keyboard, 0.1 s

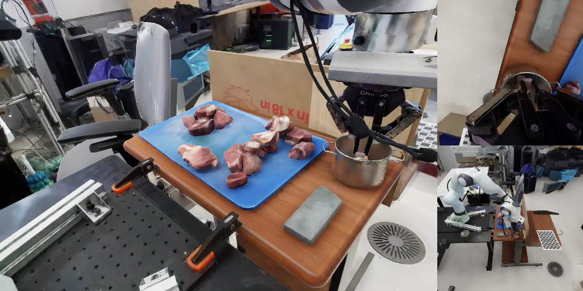R 223 277 386, -3 100 -1, -88 -2 47, 12. Camera 358, -6 54 84, 99 11 0

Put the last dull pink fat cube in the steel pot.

> f3
